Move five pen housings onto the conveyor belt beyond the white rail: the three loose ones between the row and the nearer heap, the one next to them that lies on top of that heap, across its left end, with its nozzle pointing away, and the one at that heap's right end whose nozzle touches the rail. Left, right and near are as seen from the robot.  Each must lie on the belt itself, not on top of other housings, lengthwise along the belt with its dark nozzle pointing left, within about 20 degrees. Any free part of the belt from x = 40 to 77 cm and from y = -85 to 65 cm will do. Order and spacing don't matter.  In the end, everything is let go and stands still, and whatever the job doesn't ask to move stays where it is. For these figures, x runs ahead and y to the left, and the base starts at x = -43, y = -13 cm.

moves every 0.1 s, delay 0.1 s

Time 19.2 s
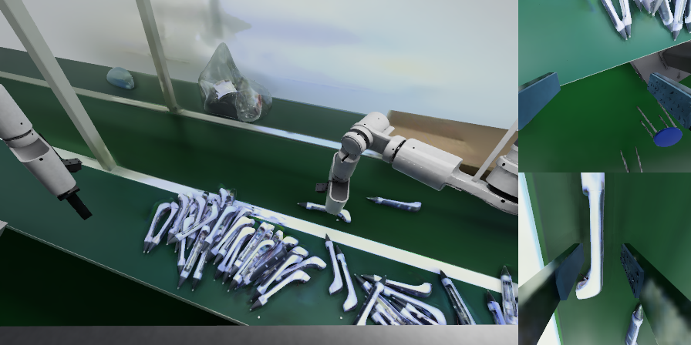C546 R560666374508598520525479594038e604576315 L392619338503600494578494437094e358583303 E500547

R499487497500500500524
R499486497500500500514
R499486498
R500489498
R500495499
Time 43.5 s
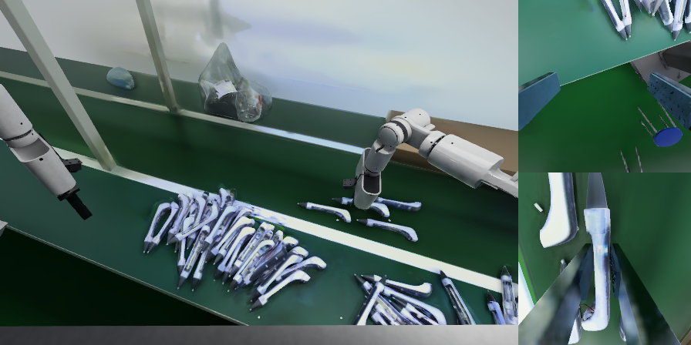C546 R582668377505599515527484595015e618576313 L392619338503600494578494437094e358583303 E500547

R501512505
R500510503
R500507501
R500506501
R500503501500499500516
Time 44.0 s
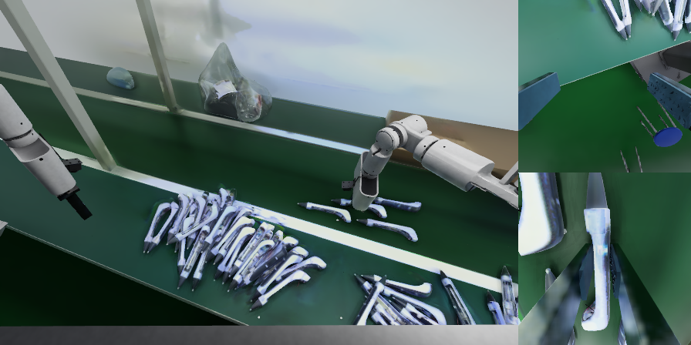C546 R582673378505599515527484595015e615578313 L392619338503600494578494437094e358583303 E500547

R500500501500499500516
R499500500500500500511
hold
hold
hold
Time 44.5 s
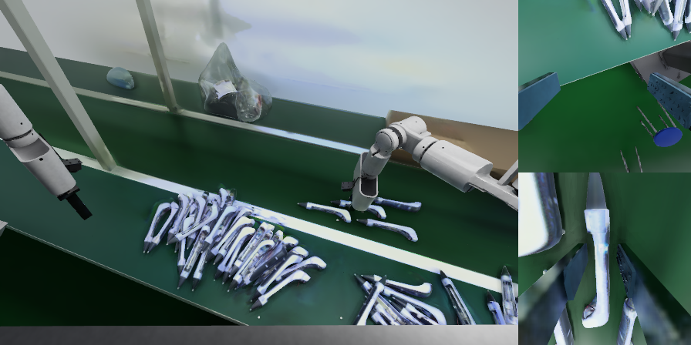C546 R582673378505599515526484595030e615578313 L392619338503600494578494437094e358583303 E500547

R500494499
R499488499
R499486498
R500486498
R500486498
R499486498501500500532
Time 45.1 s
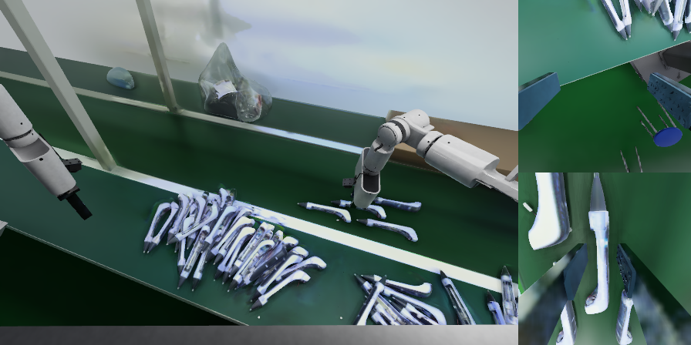C546 R582666377506599515526484595030e617575313 L392619338503600494578494437094e358583303 E500547

R500487498501500500532
R500487498500500500521
R499486498500500500508
R499488499
R500495500
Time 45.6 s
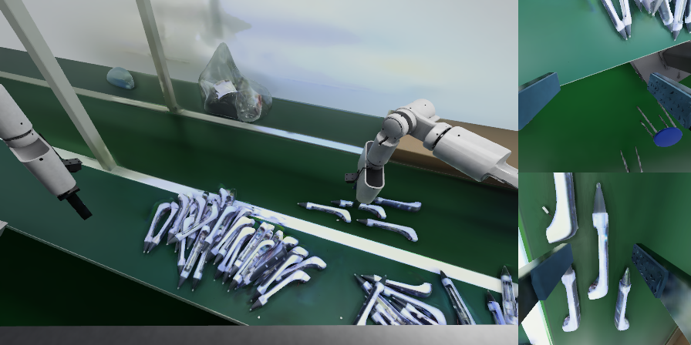C546 R581660376506599516526483595062e620572313 L392619338503600494578494437094e358583303 E500547

hold
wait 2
Re499499500
R499499499500502500500e499499500
R499499498500504501500e500500500
R498500497500504501500e502500499
